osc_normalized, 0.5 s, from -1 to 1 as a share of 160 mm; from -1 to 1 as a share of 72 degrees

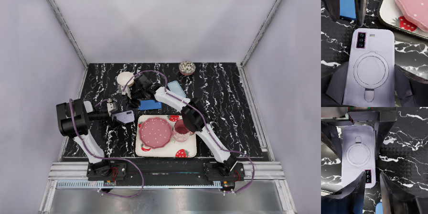R 342 219 96, -17 85 -50, 98 21 1, 24. L 300 259 33, 25 -88 -41, -96 -29 3, 76. Camera -171 15 976, 50 1 -87, 0 -100 -1

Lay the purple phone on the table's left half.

[0.003, -0.004, -0.042, 0.000, -0.002, -0.001, 0.48, -0.001, 0.000, -0.033, 0.000, 0.000, 0.000, 0.21]
